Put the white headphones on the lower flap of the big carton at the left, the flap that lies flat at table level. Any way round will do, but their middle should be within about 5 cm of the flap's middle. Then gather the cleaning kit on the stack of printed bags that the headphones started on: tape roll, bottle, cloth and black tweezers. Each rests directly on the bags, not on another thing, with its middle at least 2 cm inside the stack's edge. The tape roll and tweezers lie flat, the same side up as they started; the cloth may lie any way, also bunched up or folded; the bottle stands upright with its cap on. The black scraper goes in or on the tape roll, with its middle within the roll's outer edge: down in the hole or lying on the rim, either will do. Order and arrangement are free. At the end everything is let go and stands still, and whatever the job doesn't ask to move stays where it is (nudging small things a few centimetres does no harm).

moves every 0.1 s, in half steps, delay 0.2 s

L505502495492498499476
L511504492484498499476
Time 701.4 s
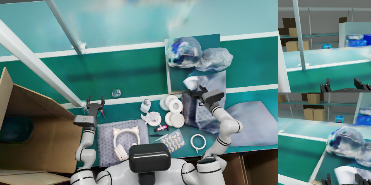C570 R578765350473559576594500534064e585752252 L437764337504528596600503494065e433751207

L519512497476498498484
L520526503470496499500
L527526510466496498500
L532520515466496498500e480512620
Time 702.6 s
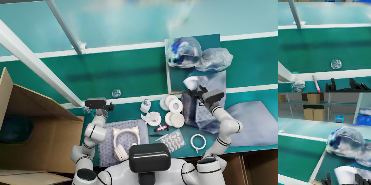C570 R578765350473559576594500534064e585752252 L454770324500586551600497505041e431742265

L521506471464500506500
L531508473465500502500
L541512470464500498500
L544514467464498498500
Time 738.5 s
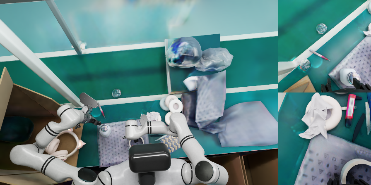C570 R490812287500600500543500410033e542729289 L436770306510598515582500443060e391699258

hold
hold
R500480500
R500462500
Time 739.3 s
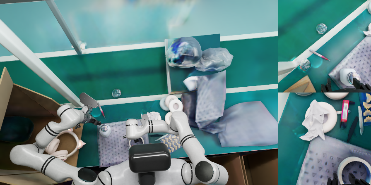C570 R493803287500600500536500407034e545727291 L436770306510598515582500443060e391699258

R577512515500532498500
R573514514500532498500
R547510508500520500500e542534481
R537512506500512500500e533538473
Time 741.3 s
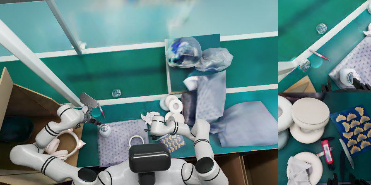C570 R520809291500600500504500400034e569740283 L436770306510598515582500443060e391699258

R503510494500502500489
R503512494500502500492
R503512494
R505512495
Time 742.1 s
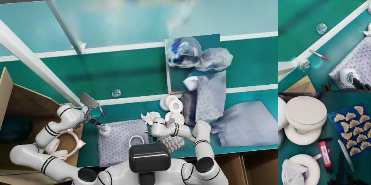C570 R521812290500600500504500400023e571742281 L436770306510598515582500443060e391699258

R502512498
R502514498
R502514498
R500510498
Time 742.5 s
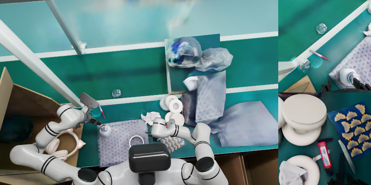C570 R521815290500600500503500400023e571744279 L436770306510598515582500443060e391699258

R500506498
R500506498
R500506500
R500506500
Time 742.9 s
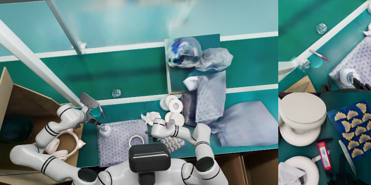C570 R521816290500600500503500400023e571744278 L436770306510598515582500443060e391699258

R500506500
R500506498
R500506498
R500506498
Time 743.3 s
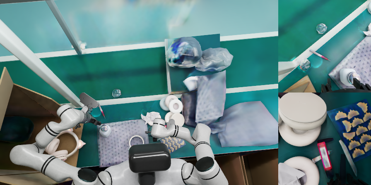C570 R521817290500600500503500400023e571744278 L436770306510598515582500443060e391699258

R500506500
R500500500
hold
R500498500
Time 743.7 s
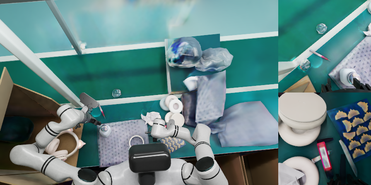C570 R521818290500600500503500400022e571744278 L436770306510598515582500443060e391699258

hold
R500502500
hold
hold
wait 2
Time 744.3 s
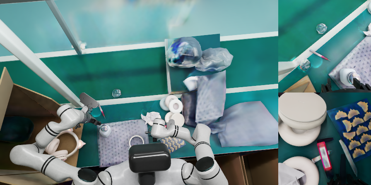C570 R521818290500600500503500400022e571744278 L436770306510598515582500443060e391699258

hold
R500504500500500500478
R500504500500500500478
R500502500500500500488
R500500500500500500491
R500500500500500500491
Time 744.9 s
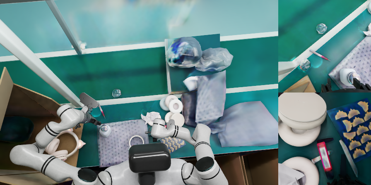C570 R521818290500600500503500400010e571744278 L436770306510598515582500443060e391699258

R500500500500500500491
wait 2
R500480500
R500458500
R485436508
R471426514
R446450517
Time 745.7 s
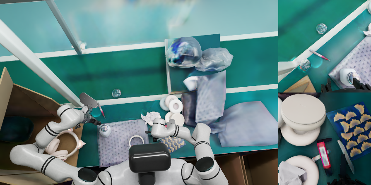C570 R520811290500600500502500400010e568743280 L436770306510598515582500443060e391699258

R434482519
R428496520
R427496522
R427496522
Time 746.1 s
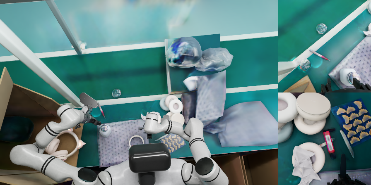C570 R507805295500600500503500400010e556738285 L436770306510598515582500443060e391699258

R430496521
R456498511
R466508509e478476513
R470518509e478474513
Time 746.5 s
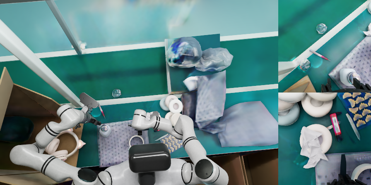C570 R497805298500600500503500400010e547734287 L436770306510598515582500443060e391699258

R469516513
R474514510
R479510505
R488510502
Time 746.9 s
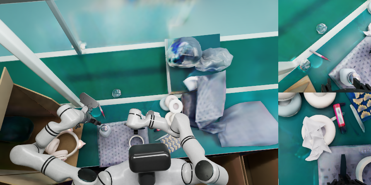C570 R492809300500600500503500400010e543730288 L436770306510598515582500443060e391699258

R494512501e500486510
R498512502e502486512
R499508506
R499510504
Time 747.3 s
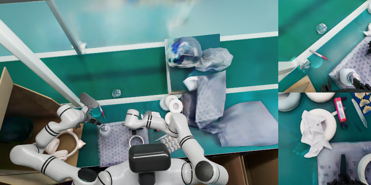C570 R490811300500600500503500400010e541729289 L436770306510598515582500443060e391699258

R498512500
R500510500
R500504500e503490509
Re503488509
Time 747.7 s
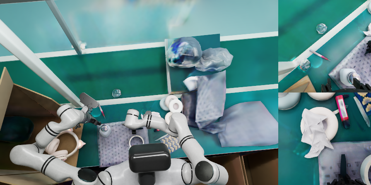C570 R490813300500600500503500400010e541729289 L436770306510598515582500443060e391699258

R499496504
hold
hold
hold
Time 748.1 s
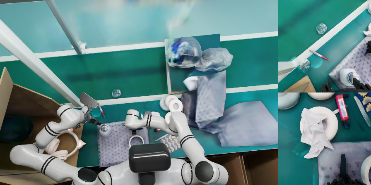C570 R490813300500600500503500400010e541728290 L436770306510598515582500443060e391699258

hold
R500494500500500500540
R500488500500500500540
R500478500500500500540
R500468500500500500524
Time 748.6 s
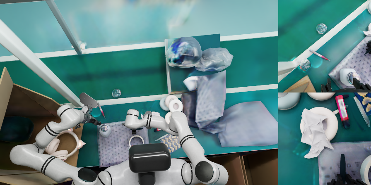C570 R490812300500600500503500400043e541727291 L436770306510598515582500443060e391699258

R505446507500498500511
R510426512
R531450532502492500500e530468529
R549482547502486500500
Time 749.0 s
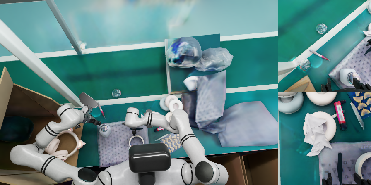C570 R491802301500600499504499400060e544724293 L436770306510598515582500443060e391699258

R558496554500488498500
R549500547500490500500
R540504537500492500500
R536506528500494500500
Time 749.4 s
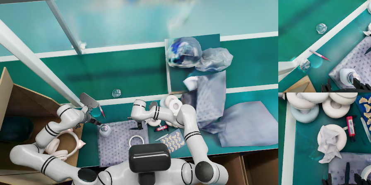C570 R500799310499600500514500401060e550720297 L436770306510598515582500443060e391699258

R527504523500496500500
R523504518500496500500
R513504510
R513504508
